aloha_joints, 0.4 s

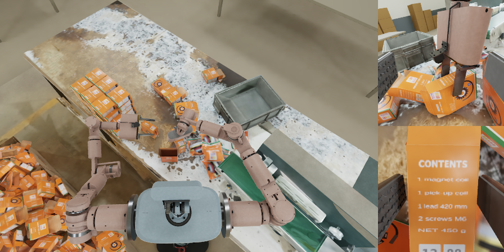R joints 0 113 -20 -39 94 65 43, 513 13 91, 27 10 -96, 37 -93 1, 64. L joints -127 -88 85 -69 -86 98 86, 517 162 233, -2 -100 -8, -98 3 -21, 82. Camera -104 -18 1376, 48 -3 -88, -3 -100 2
[-2.217, -1.533, 1.478, -1.208, -1.496, 1.709, 1.502, 1.00, 0.006, 1.971, -0.345, -0.686, 1.645, 1.141, 0.742, 0.78]

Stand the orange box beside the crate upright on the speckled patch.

[-2.217, -1.533, 1.478, -1.208, -1.496, 1.709, 1.502, 1.00, 0.005, 1.971, -0.345, -0.684, 1.645, 1.141, 0.742, 0.52]
